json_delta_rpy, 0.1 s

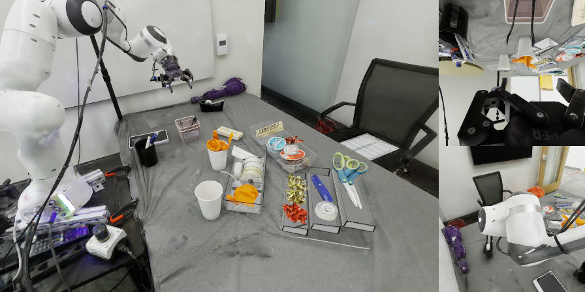R 521 248 261, -1 -85 -53, 100 -2 2, 88. Camera 250 -729 623, 34 75 -57, 89 -44 -6

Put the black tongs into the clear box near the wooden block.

{"arm": {"position": {"x": -0.5, "y": -0.3, "z": 0.3}, "grip": 0.99}}
